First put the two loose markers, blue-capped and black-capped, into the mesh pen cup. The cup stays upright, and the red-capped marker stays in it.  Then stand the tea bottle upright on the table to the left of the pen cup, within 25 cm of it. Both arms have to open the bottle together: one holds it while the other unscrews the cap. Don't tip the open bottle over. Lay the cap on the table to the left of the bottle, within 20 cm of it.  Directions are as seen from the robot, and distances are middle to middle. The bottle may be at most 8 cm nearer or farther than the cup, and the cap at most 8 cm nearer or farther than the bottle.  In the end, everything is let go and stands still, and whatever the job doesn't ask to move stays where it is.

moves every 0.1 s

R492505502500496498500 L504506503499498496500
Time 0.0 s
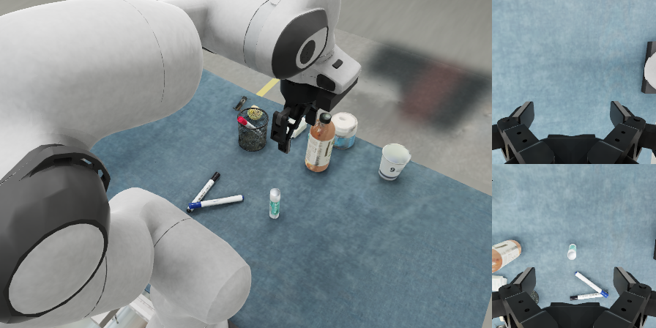C549 R523645393503600501439502421085e449563298 L421650467496600496439495421085e352561376

R483511504499492497500 L507513506497496491500
R465522508498484493500 L516527513494492481500
R451533510498477490500 L522541518490489474500
R439544510498472487500 L526553522488486469500
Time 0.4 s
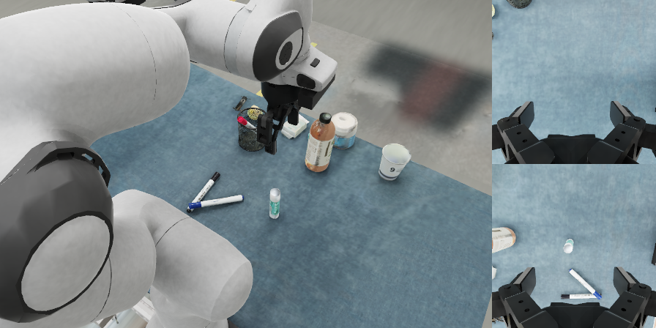C549 R514650397507600498451502413085e449564297 L426655471516598493446502416085e352560380

R434551509498469485500 L528559524487485467500
R435556507499468484500 L529559524487486467500
R438559506499468484500 L528557524488486469500
R443563506499470485500 L525552523489487473500
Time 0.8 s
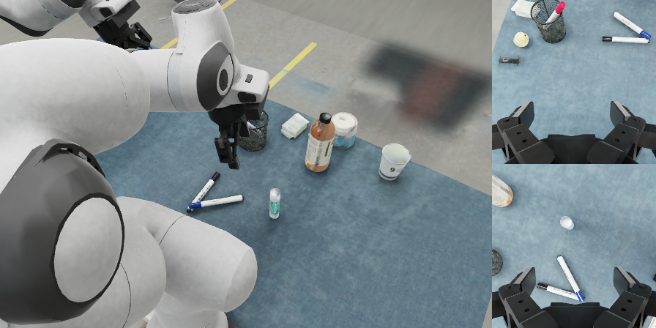C549 R493666401522598501482505402085e450566292 L434669477552584485462507408085e354556396

R446565507499472486500 L522549524491488476500
R448569508498474487500 L521546525492489478500
R449573509497475488500 L521545528493489479500
R452570509497478490500 L522546529493490478500
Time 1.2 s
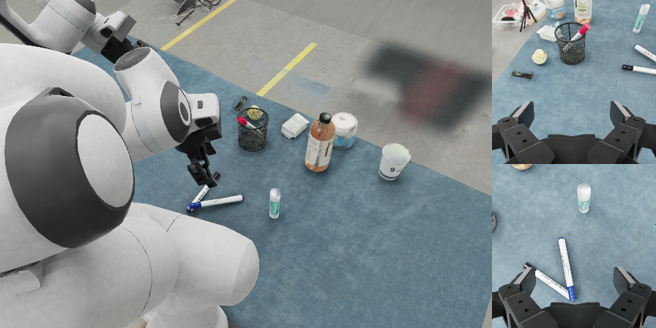C549 R478683404536593508511505401085e450562299 L441680481575565486477506403085e366555414

R455566509496481493500 L523548531493490477500
R465553507496486496500 L522550533493490477500
R474540507496491499500 L521553533494490478500
R483524507498496501500 L515547528495493483500
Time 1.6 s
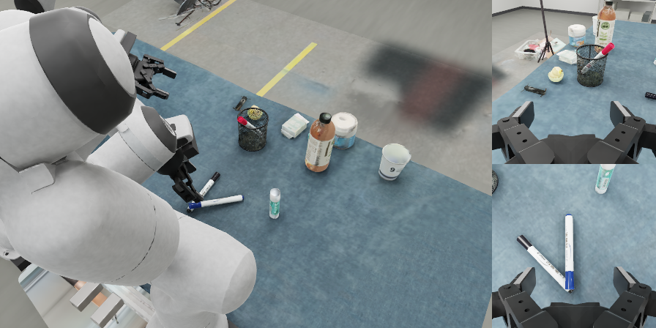C549 R469698405541591511526500404085e449558317 L448689488590542491490501401085e389560430

R490513507 L509541522497495488500
R494507505 L506528515498498493500
R497504503 L504516510500499496500
R498503502 L503507507
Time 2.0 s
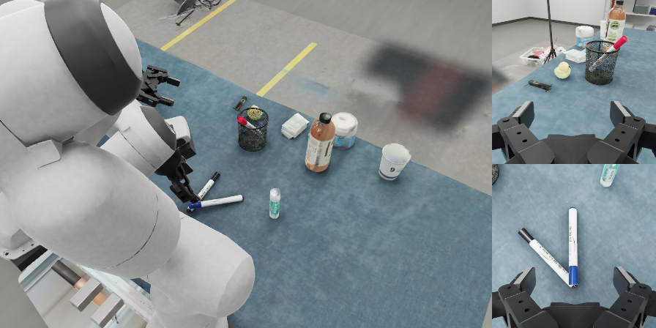C549 R467700406540591511527500404085e449558322 L449697491593537493492499400085e402568441

R499503501 L503502505
R499503501 L503501503501499497500
R499502501 L502501502
L501503502
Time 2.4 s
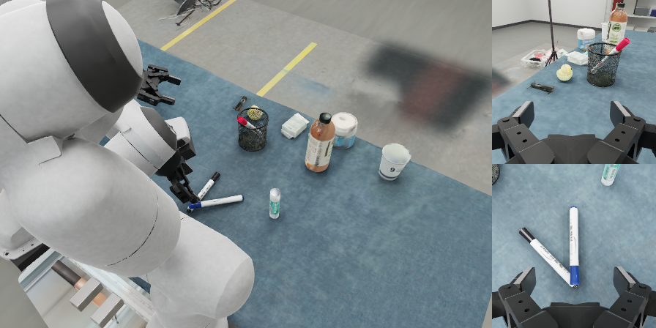C549 R467700406540591511527500404085e449558323 L449697492594535493493500400085e402569441

L500504501
L500503501
L501502500
hold
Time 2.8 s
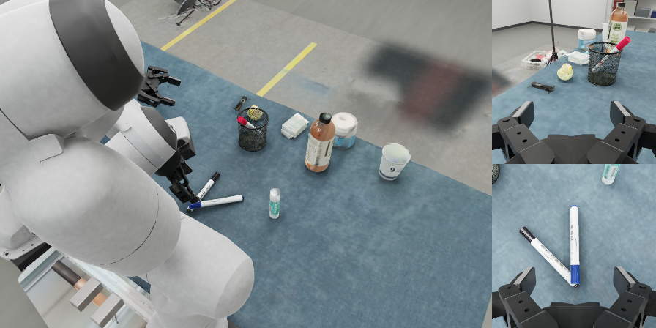C549 R467700406539591511527500404085e450557323 L449698493594534494493500400085e403570443

hold
hold
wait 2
R505505500500499500460
R508510501500499500460
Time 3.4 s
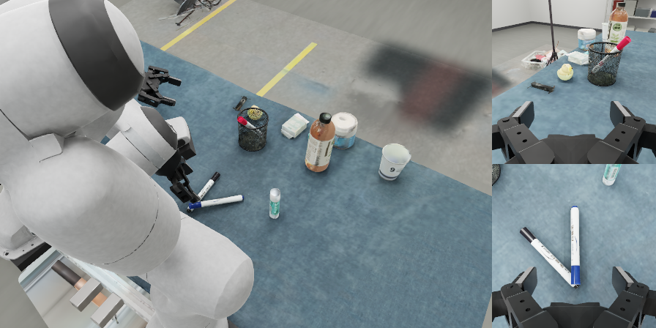C549 R467700407540591512527500404078e449558324 L450698493594534494493500400085e403570443

R511514502500500500460
R511516501499501501460
R510516501499501502466
R508515502499501502475
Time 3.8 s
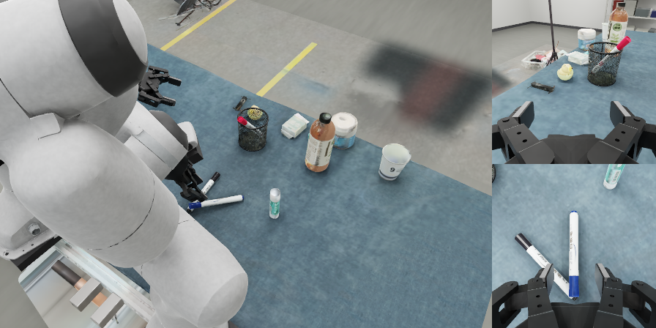C549 R471704407541591512528500404042e449558330 L450698493594534494493500400085e403570443

R507513503499501502484
R506512503499500501493
R505511503e516499525
R505510503e518499523
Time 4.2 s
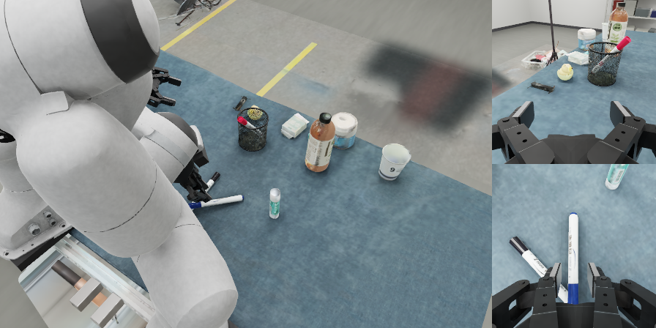C549 R473708408541591512528500404030e451558338 L450698493594534494493500400085e403570443

R504510503
R503510503
R503509503
R503509502
